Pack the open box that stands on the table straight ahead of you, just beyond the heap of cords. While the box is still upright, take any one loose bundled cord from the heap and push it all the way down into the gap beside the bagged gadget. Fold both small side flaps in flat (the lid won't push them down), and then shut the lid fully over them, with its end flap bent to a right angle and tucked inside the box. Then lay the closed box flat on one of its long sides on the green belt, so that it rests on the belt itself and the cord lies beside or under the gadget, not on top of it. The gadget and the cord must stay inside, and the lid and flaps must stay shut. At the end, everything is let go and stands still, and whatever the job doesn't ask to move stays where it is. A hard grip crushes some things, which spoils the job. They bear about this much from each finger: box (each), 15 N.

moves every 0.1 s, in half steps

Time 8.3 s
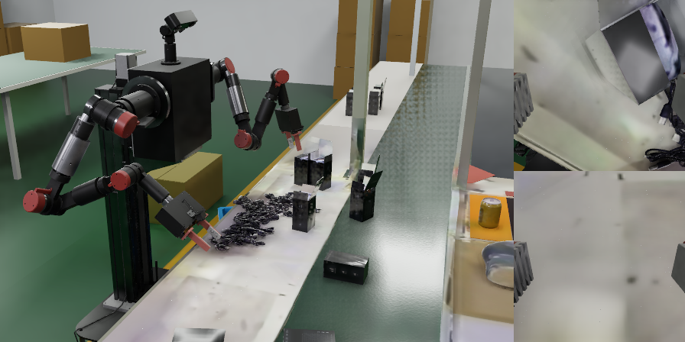C520 R470694613574561472466498406070e351677643 L542684803525596490532482407070e498671784

R503502503503502503500 L502490499507500495500
R507502502508506505500 L508478493514500491500
R514502510517512511500 L515456488525498480500
R521504516523516517500 L522438483531496469500e469492458
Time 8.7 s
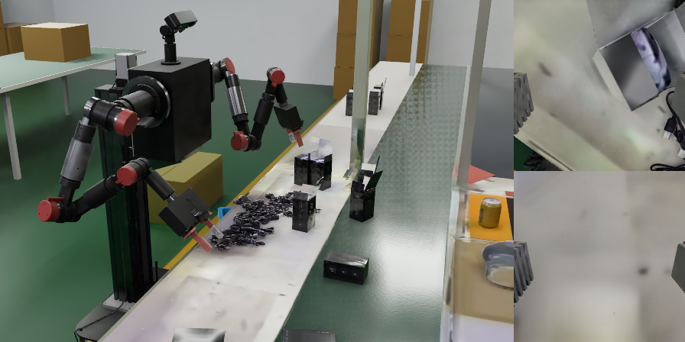C520 R472695616568569474460505408070e364683643 L544677803536593506533493406070e495672783

R529502519529520519493 L527436464527492458500e435502452
R532504522532524522493 L530438444520490450500
R535502525534524523494 L530468420494492451500
R534502528534522523500 L528496404473494452500
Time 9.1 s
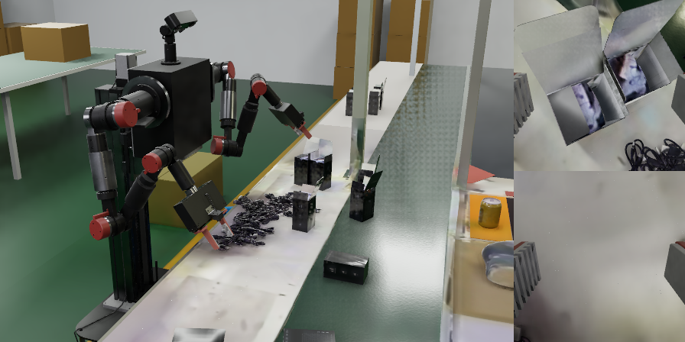C520 R478697622550585484443518420062e400690642 L552667790566573515539483410070e478677780

R533500526534524523495 L519526397457498465500e403556560
R533502526534524523500 L516546389446502476500e409550577
R531504527534522523495 L515558392439504487500
R530504527534524523500 L511564393438506494500
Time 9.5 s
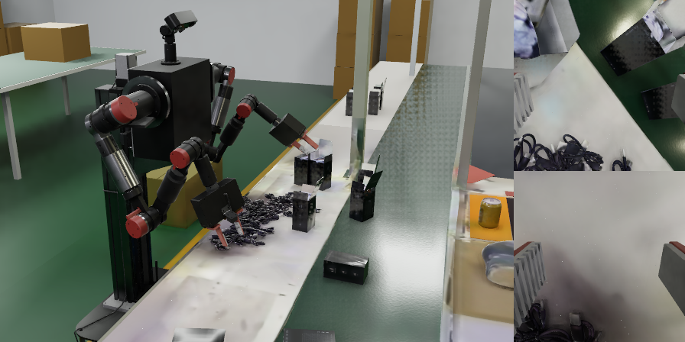C520 R484698628531595501426525437057e425685643 L556676767578560486533440427070e459686793

R531504527535524525495 L510566396438506506500
R531504527535522525500 L508566397437508515500
R531502527534522523495 L509558400439508525500
R530504527534524523500 L508554401442512533500
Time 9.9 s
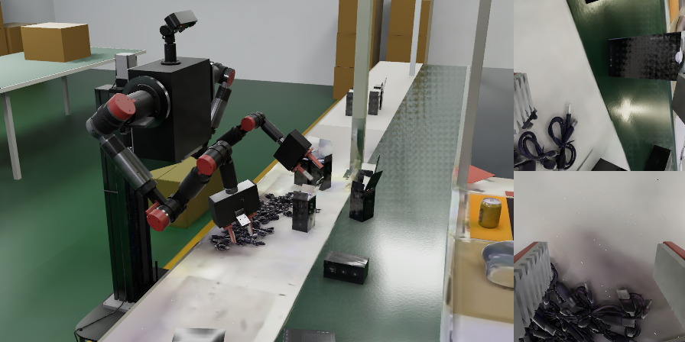C520 R490700634517597520414524456051e438679645 L558690749570559460540421454070e451687799

R530504527535524525495 L508542407449514541500
R530504527535522525500 L507536416456514549500
R530504527533522524495 L505520421463516555500
R530504527532522522500 L503510428471520558500
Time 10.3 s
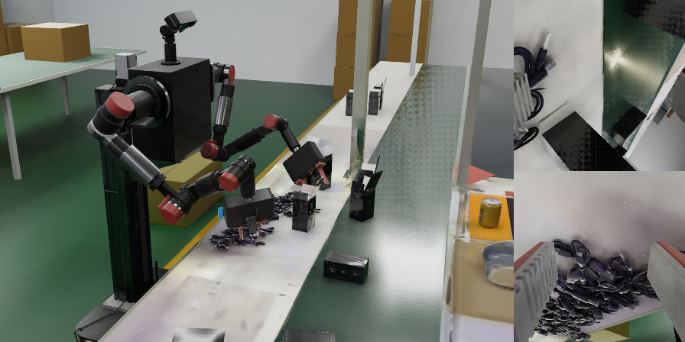C520 R496701642502589546403513480045e448671646 L560700730538562432569432476070e470685795

R522506524529520519500 L499500434480522561500
R514510520523516517500 L499492441487524561500
R509514518517512511500 L492482445495526560500
R504516516514510508500 L487474449501528559500
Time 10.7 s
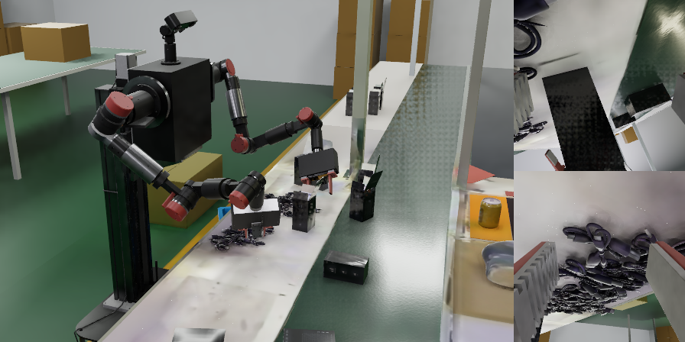C520 R499704647499581559400504492044e452668646 L558701719494566425589470466070e497674790

R500516513512508508500 L484472457506526551500
R500514511509506507500 L484466463510524543500
R500510506506504504500 L485472471509518529500
R501506502504502500500 L490478480506510515500
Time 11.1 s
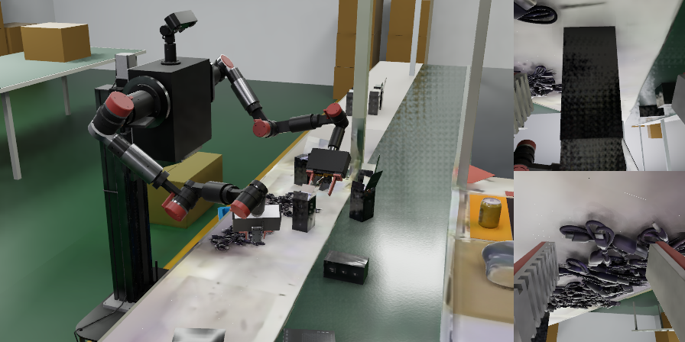C520 R500706649498578563400501495044e451668646 L556696713466565432588496453070e516658787

L492490486503506507500
L496494491
L497494493
L495498493
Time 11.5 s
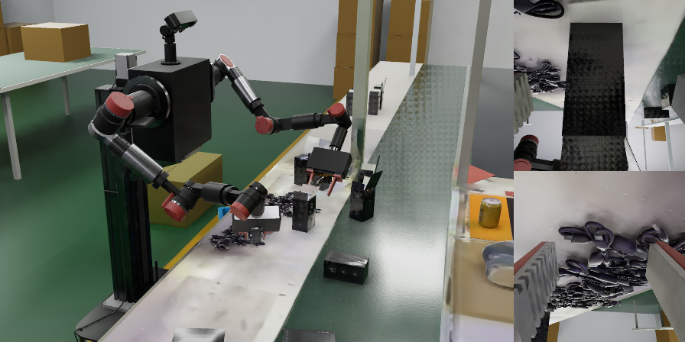C520 R499707649498577564400500496044e451668646 L555695713462565434587501451070e518655786

L495498493
L495498493
L496498495
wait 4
R500504504 L491504488
R501508508 L483510478
R499518515501502502495 L469522458
R500524523501502502495 L458530441
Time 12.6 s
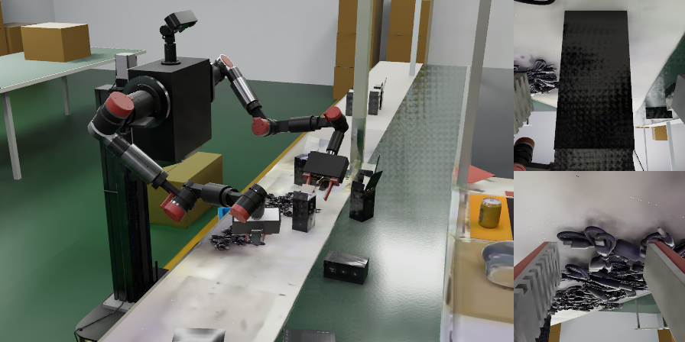C520 R500709651498577564400500497041e450669648 L550698705463565434587500451070e515656783

R499526526500500500495 L459534443
R498526524500500500495 L466538449
R500522522500500500495 L474534459500500500495
R500518517500500500495 L479530467500500500495
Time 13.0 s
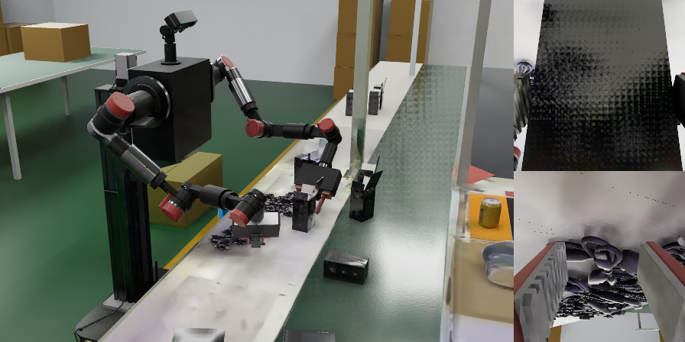C520 R499714656498577564400500497034e448671651 L544706695462565434587501451067e510657779

R499516513500500500495 L488520479
R499514513500500500495 L494508489
R501508508500500500495 L499502496
R501504504
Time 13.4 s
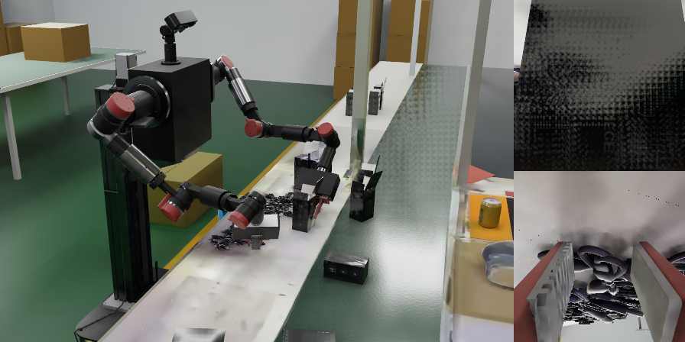C520 R499717658498577564400500497028e447672653 L542708693462565434587501451066e510657778

R499502503500500500495 L499502498500500500495
R499502503500500500495 L497502499500500500495
R501502502500500500495 L497500499500502500495
R500500500500500500495 L499500498500500500495
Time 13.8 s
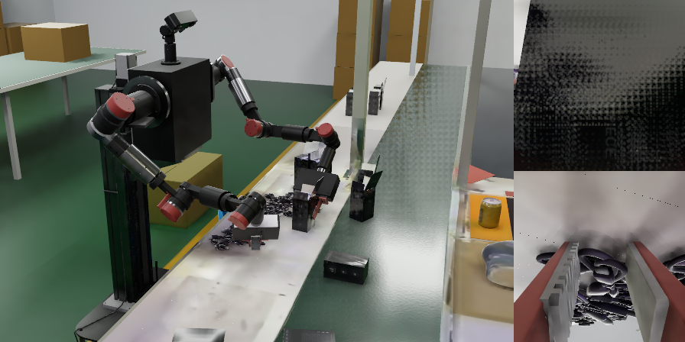C520 R499717658498577564400500497022e447672653 L542708693462565434587501451059e510657778

R500500500500500500495 L500502500500500500495
R500500500500500500495
R500500500500500500495
R500500500500500500508
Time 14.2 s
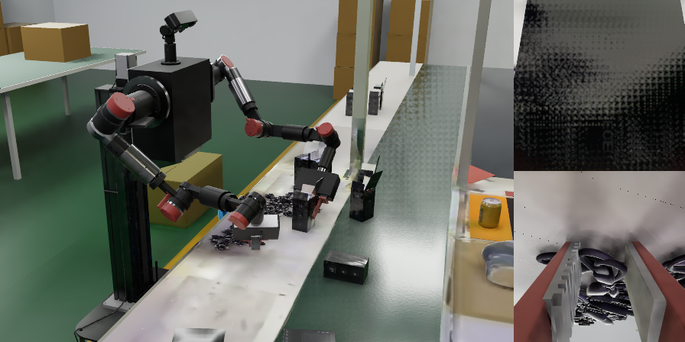C520 R499717658498577564400500497021e447672653 L542708693462565434587500450057e510656778

hold
R499492498500500500490
R499484498
R501466497500494494490
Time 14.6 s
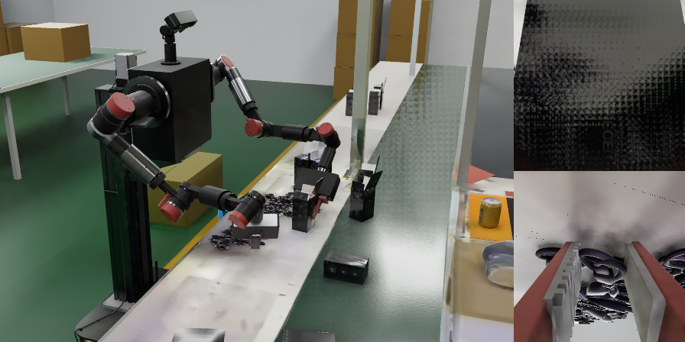C520 R499716658498577564400500498021e447672653 L542708693462565434587500450057e510656778

R503448497500488487490
R509432496501476474490
R512420498501466463490
R517414500499458453490
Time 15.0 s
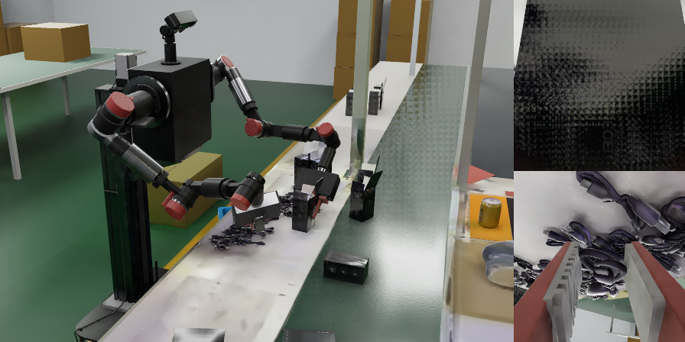C520 R501699658502576564406523476021e451669651 L542708693462565434587500450057e510656778

R523412504499452447490
R528416511497452446490
R531420514494452445490
R537424518491450443490
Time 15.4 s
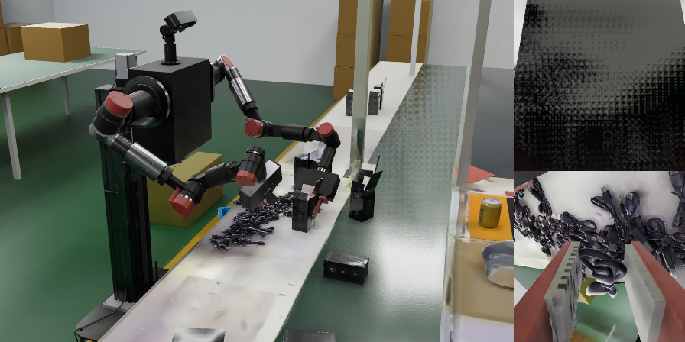C520 R508681661510576564439556443021e456664649 L542708693462565434587500450057e510656778

R540428521491450443490
R541428523491452443490
R541428523491452443490
R540436528490452444490
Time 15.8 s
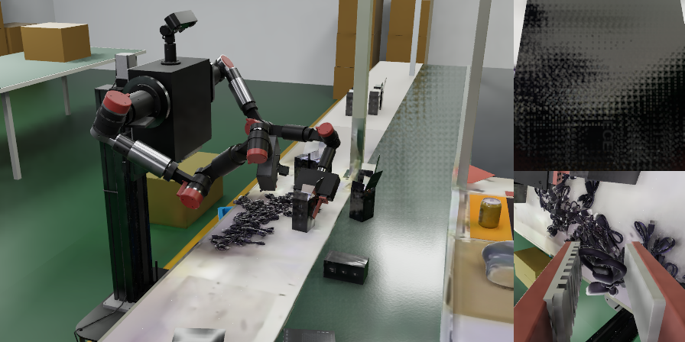C520 R515668665517574565486567427021e460659647 L542708693462565434587500450057e510656778

R541444529488454445490
R545458534483454444490e512484487
R548470537481454445490e507490489
R547480540479454444490
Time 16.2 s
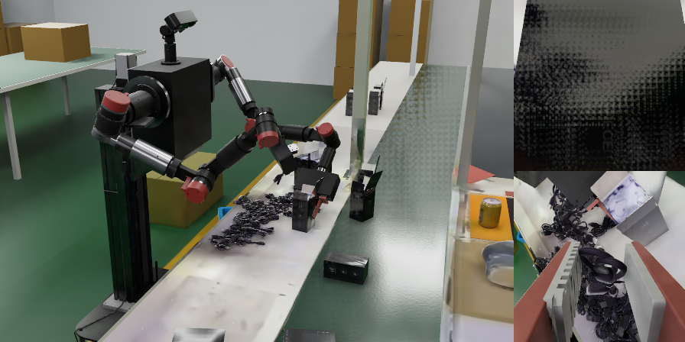C520 R525658673525573564541551425021e463655645 L542708693462565434587500450057e510656778

R549484544479456444490
R545490545480458448490
R541496547482460451490
R531506537485468465490
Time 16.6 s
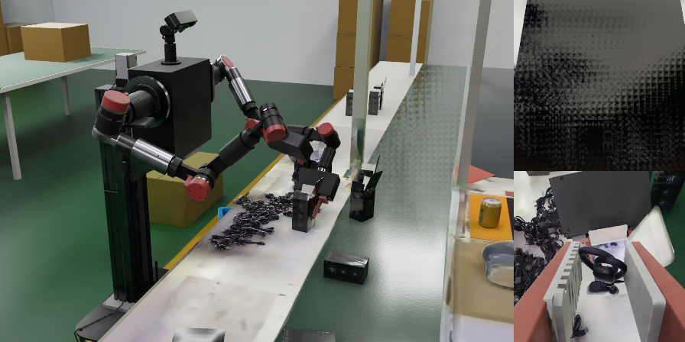C520 R536656683535570562581511442021e463655646 L542708693462565434587500450057e510656778

R521516528488476475490
R513524517492486484490
R505528507498494494490
R501522502
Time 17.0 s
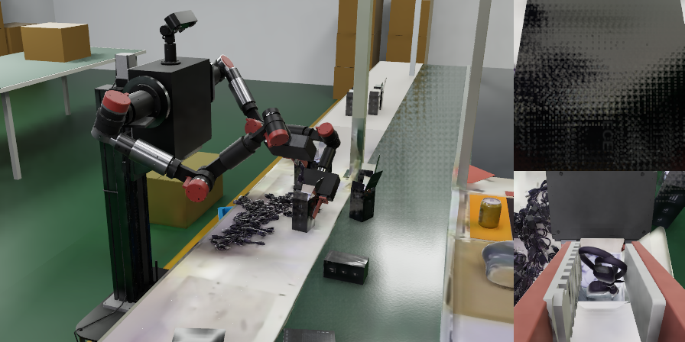C520 R538660686536569562587500450021e462657647 L542708693462565434587500450057e510656778

R500514500
R499506498
hold
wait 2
R502518506497500499490
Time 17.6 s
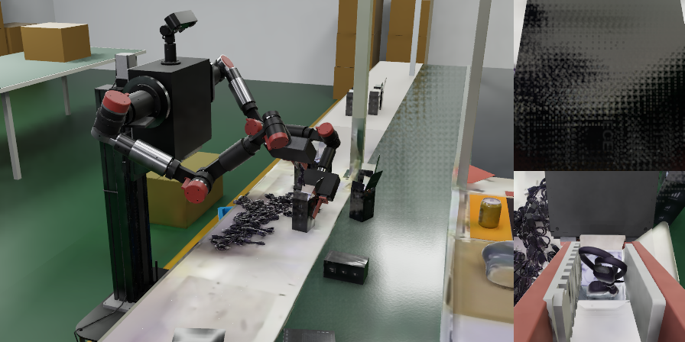C520 R538662687536569562587500450021e461659647 L542708693462565434587500450057e510656778

R504536511
R503542507
R501542502
R498546501
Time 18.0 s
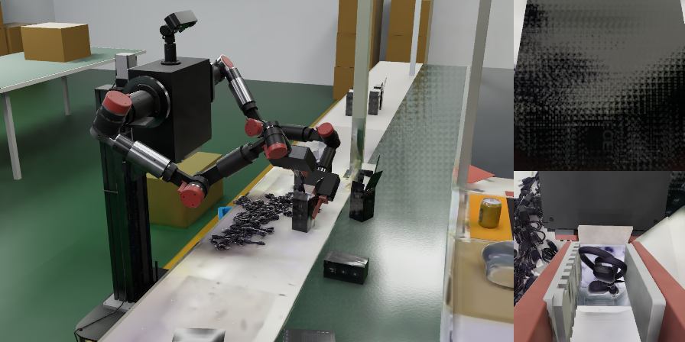C520 R539671688536569562587499451021e458663648 L542708693462565434587500450057e510656778

R500550500
R500550500
R499548498
R500540500
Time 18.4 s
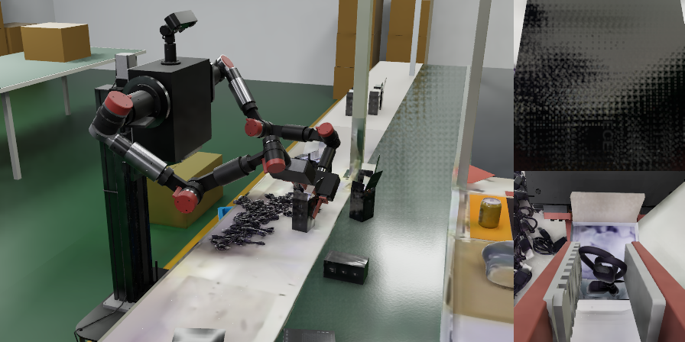C520 R539681688536569562587499451021e453667649 L542708693462565434587500450057e510656778

R501534502
R501528502
R500526500
R500524500
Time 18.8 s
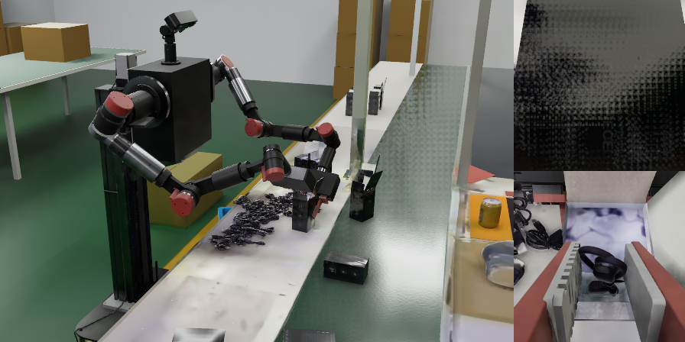C520 R539686689536569562587499451021e451669649 L542708693462565434587500450057e510656778

R501520502
R501512502500500500514
R500504500500500500509
hold
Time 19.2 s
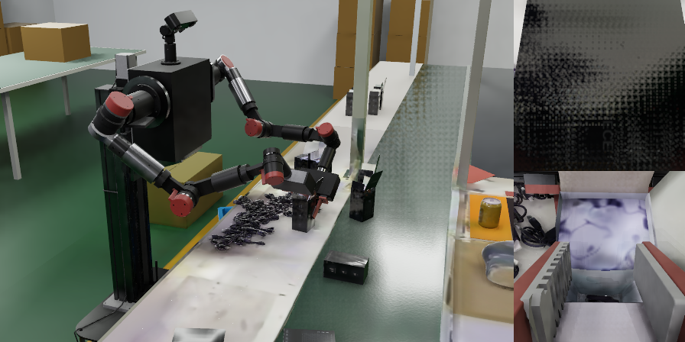C520 R539689689537569562587499450030e450670649 L542708693462565434587500450057e510656778

hold
hold
hold
hold
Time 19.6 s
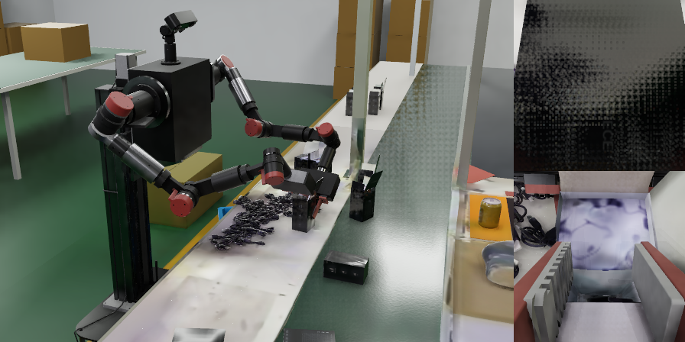C520 R539689689537569562587499450030e450670649 L542708693462565434587500450057e510656778

R496490489498500501493
R490476478498502501493
R480464465501502502486
R474454454501502502486
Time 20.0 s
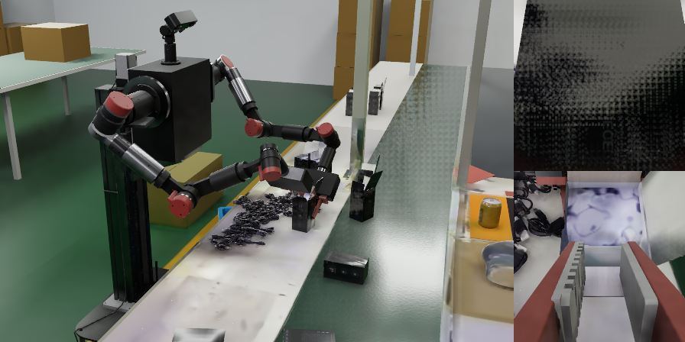C520 R536684683536571561586500450015e450670647 L542708693462565434587500450057e510656778

R475482452498500501489
R473516452500500500491
R482544468500500500494
R492562486
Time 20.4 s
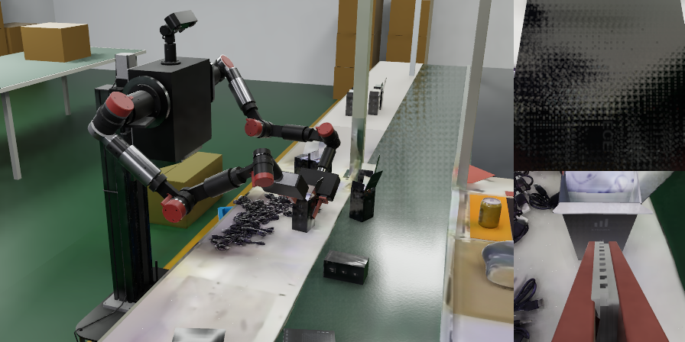C520 R532688674536571561586499450000e448672642 L542708693462565434587500450057e510656778

R506544511
R518520530
R520492537
R520472535
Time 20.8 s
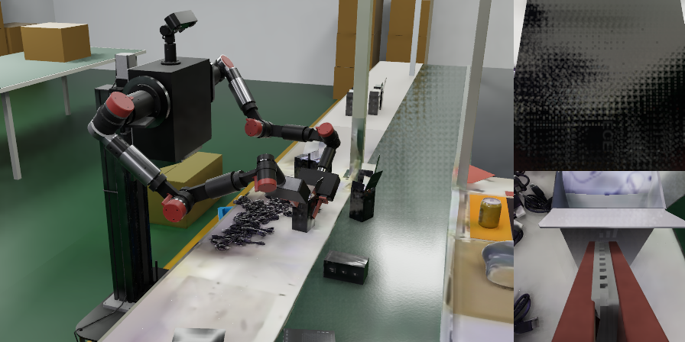C520 R534691680535571561587500450000e447673645 L542708693462565434587500450057e510656778

R520470535
R520474535
R519486533
R518498530
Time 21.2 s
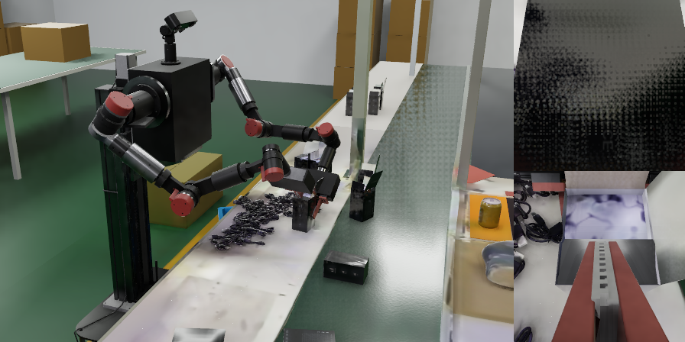C520 R538687688535571561587500450000e451669649 L542708693462565434587500450057e510656778

R512510519
R507516512
R504512505
hold
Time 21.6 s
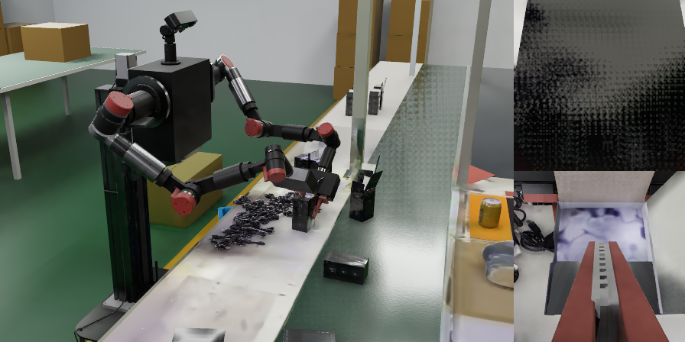C520 R540688690536570562587499450000e452668650 L542708693462565434587500450057e510656778

R501486504495508504500
R503470507490514508500
R509460524484518515500
R516452537479524519500
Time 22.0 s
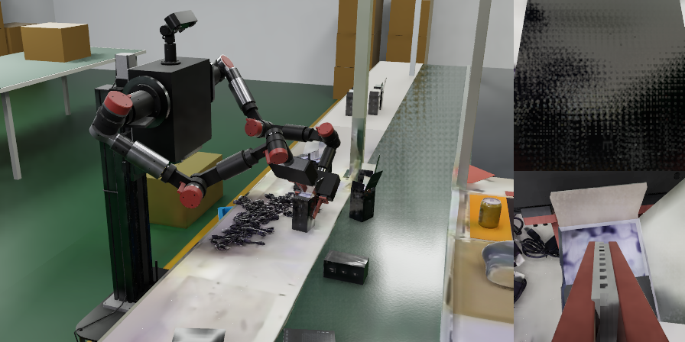C520 R542683693536579550579502439000e457664654 L542708693462565434587500450057e510656778

R522468547478526517500
R529484553478526515500
R527498550480522514500
R525508544483518513500
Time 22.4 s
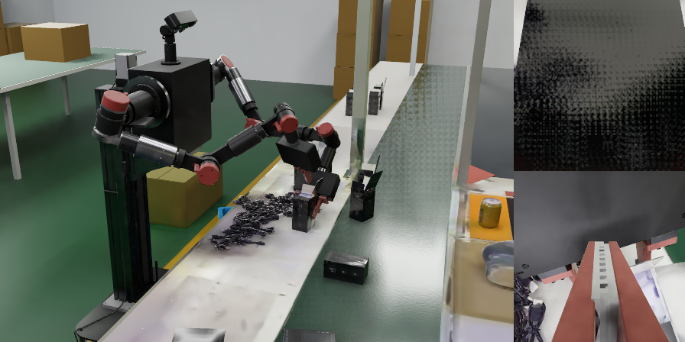C520 R547681704533589531566502425000e464652664 L542708693462565434587500450057e510656778

R514522527489512506500
R504534511494506502500
R491526486
R482512468
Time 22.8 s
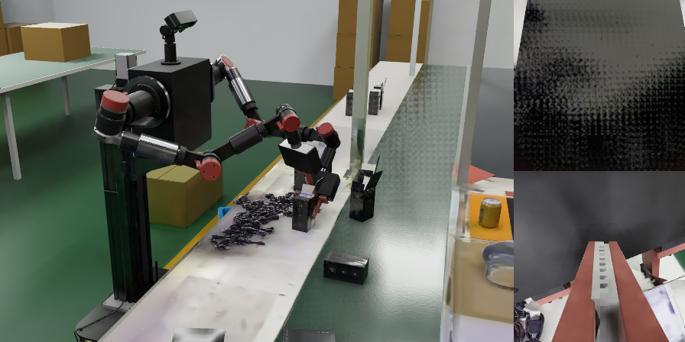C520 R547685704533591526563499422000e464651666 L542708693462565434587500450057e510656778

R480510465e483526500
R482512468e482524503
R485512478
R489512483
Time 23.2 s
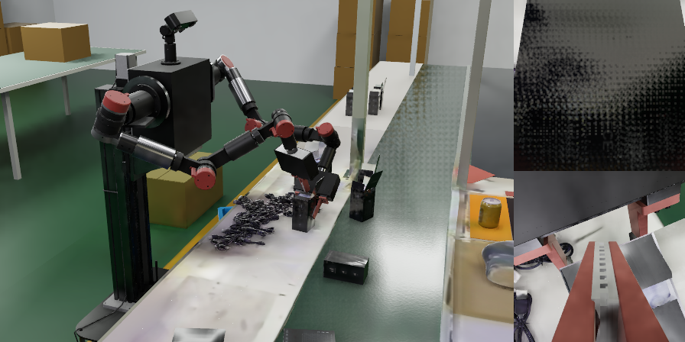C520 R544687698533591525562499422000e461656666 L542708693462565434587500450057e510656778

R495510491
R497510499
R498506501
hold
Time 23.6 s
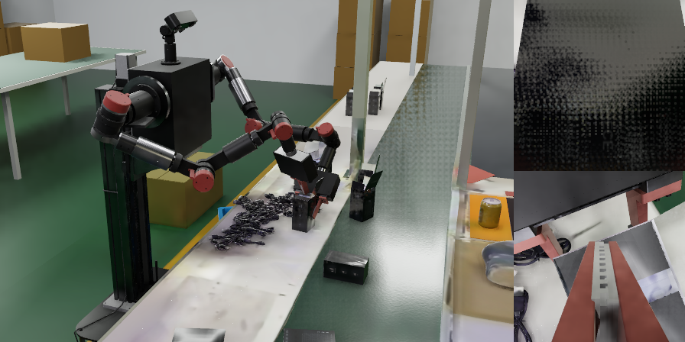C520 R543689697533591525562499422000e460657665 L542708693462565434587500450057e510656778

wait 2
R502482499501502497500
R501462497503504497500
R505440485508510488500
R511424472511516483500
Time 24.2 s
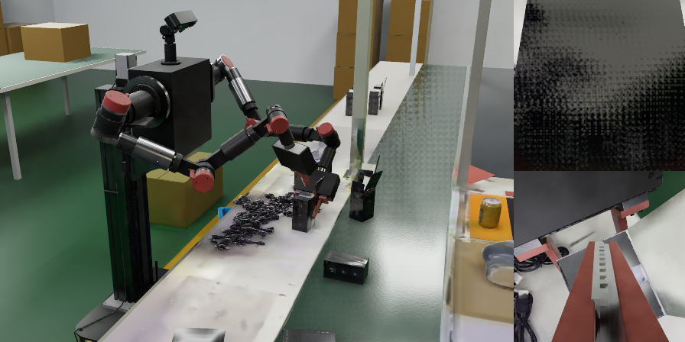C520 R544679695540588527558498418000e460657664 L542708693462565434587500450057e510656778

R523424464513516482500
R531426458512516481500
R536454459509514484500
R541480461508512488500e500498496
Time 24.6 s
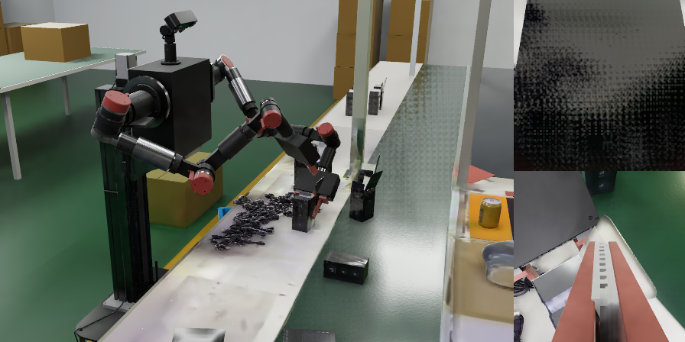C520 R551667686553580529548499412000e461657662 L542708693462565434587500450057e510656778

R532504471504506494500e500500500
R522520483
R509520495
R498516501
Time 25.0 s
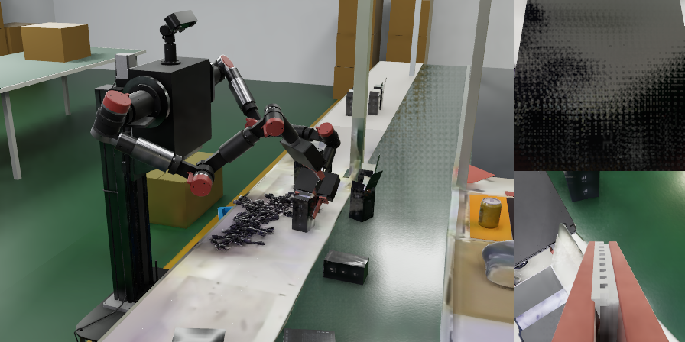C520 R554670683555579528546499411000e461658661 L542708693462565434587500450057e510656778

R496510501
R498508501
R498506501
R496506501
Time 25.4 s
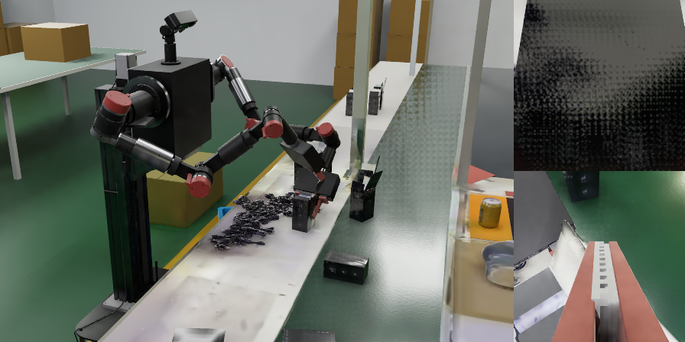C520 R554671683556578528546499411000e460659661 L542708693462565434587500450057e510656778

R497506503
R499508503
R496510501
R494512502
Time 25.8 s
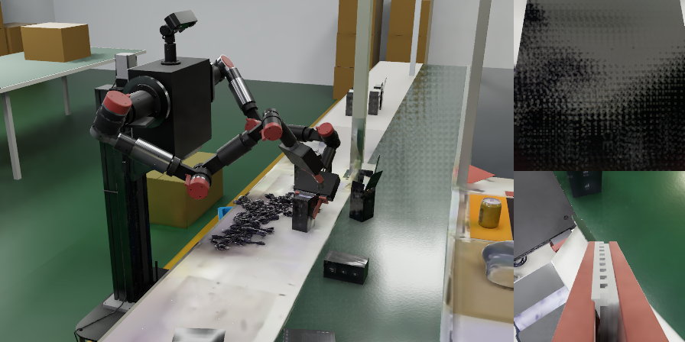C520 R553674683555578528546500411000e458660662 L542708693462565434587500450057e510656778

R497512503e492506514 L500498500500500500507
R497512503e493504515 L500498500500500500507
R491498488 L500478500
R487486471 L500458500
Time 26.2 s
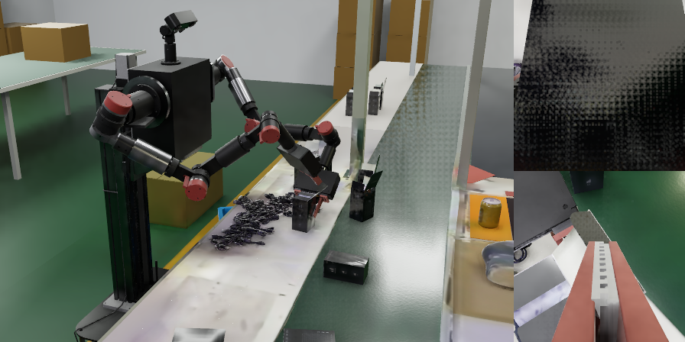C520 R552675682555578529547499412000e457662663 L542705693462565434587501450064e510656778

R477494451 L500458500
R469504435 L500462500
R481506460 L500478500
R495502491 L500494500
